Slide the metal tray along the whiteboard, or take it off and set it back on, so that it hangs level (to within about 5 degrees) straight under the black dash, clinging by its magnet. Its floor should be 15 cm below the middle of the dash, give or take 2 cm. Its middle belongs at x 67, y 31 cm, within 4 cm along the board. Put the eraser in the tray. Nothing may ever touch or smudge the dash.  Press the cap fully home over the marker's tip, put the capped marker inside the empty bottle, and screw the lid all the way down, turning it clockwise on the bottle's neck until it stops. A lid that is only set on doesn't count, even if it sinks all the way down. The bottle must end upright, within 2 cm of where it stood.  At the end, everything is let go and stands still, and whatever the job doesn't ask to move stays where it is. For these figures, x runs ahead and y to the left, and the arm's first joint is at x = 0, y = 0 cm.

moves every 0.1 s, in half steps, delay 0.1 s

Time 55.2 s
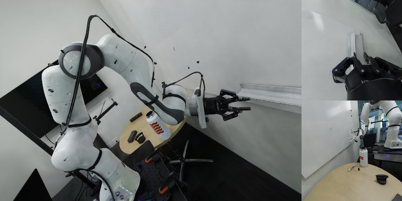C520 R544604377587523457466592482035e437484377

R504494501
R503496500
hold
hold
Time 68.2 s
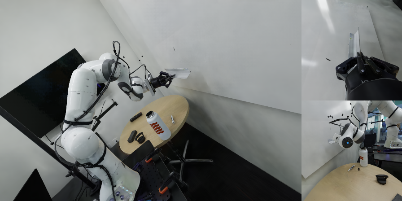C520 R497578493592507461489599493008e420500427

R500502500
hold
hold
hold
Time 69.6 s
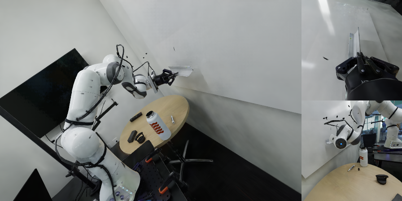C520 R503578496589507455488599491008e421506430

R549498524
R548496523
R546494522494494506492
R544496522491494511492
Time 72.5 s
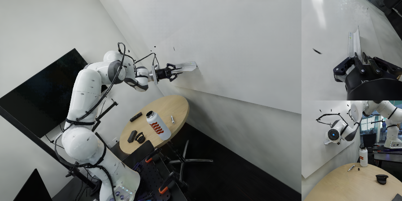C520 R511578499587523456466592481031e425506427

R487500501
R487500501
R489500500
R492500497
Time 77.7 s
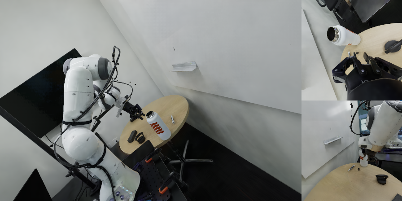C520 R404618493545584471415551516035e414492424

R438522491514502511500
R432528499514502514500
R419536504517502517500
R434530501514502514500
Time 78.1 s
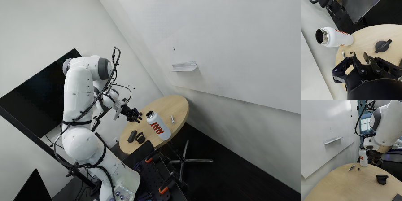C520 R393622494539589476412543519035e414492424

R431534506513504516540
R428536515514504517540
R419540523515504519538e493518518
R435532519513502516529e493514515
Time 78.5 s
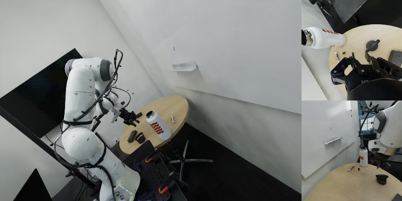C520 R384626495532593480409536521051e414494426

R436532529514502514520
R436534538513504516511
R429538547514504517500
R445534538513504513500
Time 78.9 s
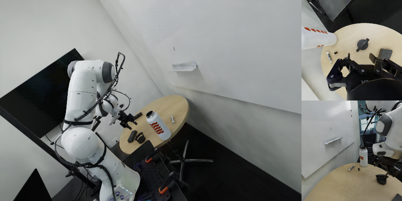C520 R374630499524596484407528523076e413497429

R442536543514504514500
R440538550514504514500
R434540559517504517500
R449534548513502513500
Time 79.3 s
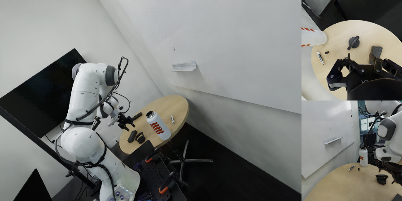C520 R363635505515598488405518526076e412503433

R447536549513502513500
R447534549513502513500
R446534550515502513500
R452532545514502511500e483530522
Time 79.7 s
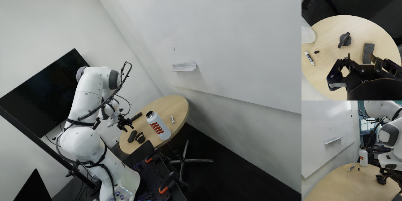C520 R355639511508599492404510527076e411509437

R463526536511502509500e483520517
R471520531511502506500
R474514528511502506500
R479510524510502504500
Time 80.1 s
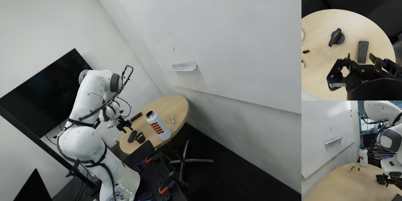C520 R350642515504600495404505528076e409512440

R481510521508502506500
R483510520507502504500
R484510518507502504500
R484510518508502503500
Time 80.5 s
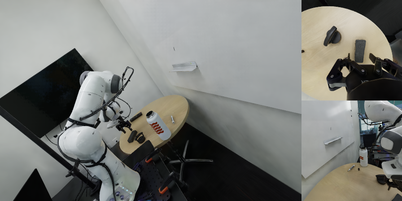C520 R347643517502600496404503529076e409514441

R486510517508502503500
R490508513508502503500
R496506510507500501500
R500504508507500501500
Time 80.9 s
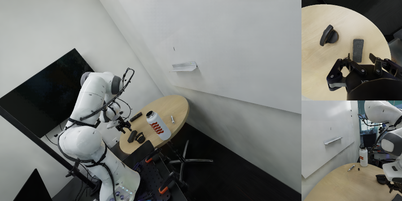C520 R345644518500600497404501529076e408516441

R500502508507500499500
R501500507507500499500
R500500506507500499500
hold
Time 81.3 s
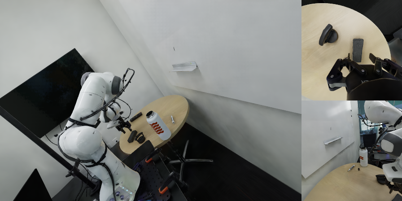C520 R345644519500600498404500529076e408516441

hold
hold
R501498496
R503498494
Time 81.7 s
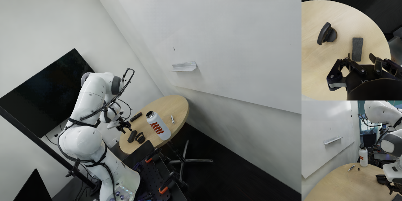C520 R345645520500600500404500529076e408516442

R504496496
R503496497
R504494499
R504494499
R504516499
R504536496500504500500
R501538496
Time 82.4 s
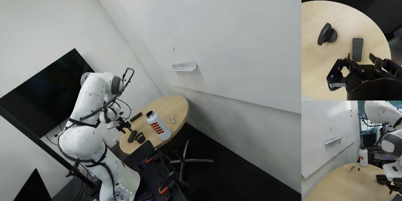C520 R346645519500600500404500530076e408516442

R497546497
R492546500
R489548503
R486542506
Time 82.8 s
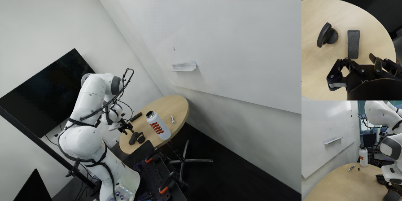C520 R347650518502600500405501531076e407517442

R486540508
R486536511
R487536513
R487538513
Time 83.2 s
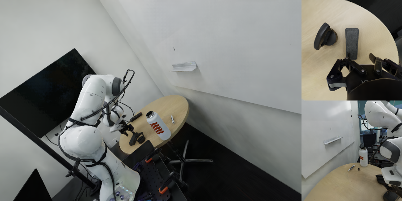C520 R347653517501600500405501531076e407519443

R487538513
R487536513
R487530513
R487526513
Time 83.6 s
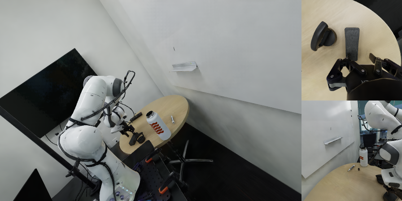C520 R347656517501600500405501531076e407520444

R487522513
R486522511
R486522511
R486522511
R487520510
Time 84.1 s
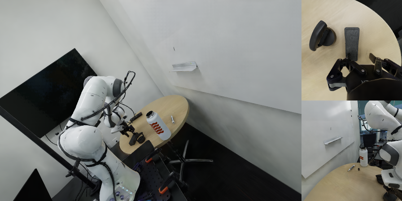C520 R347656518501600500405501531076e406521444

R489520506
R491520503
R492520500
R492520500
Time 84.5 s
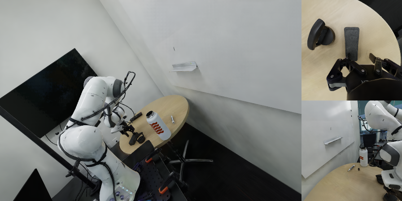C520 R347656519501600501405501531076e406521444

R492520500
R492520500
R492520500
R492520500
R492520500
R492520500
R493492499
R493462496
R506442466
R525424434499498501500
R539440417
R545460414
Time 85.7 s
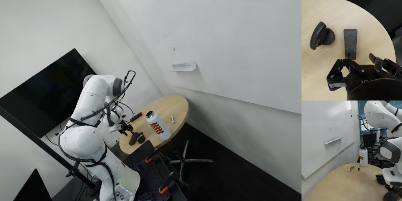C520 R346651516499600501405499531076e409518442

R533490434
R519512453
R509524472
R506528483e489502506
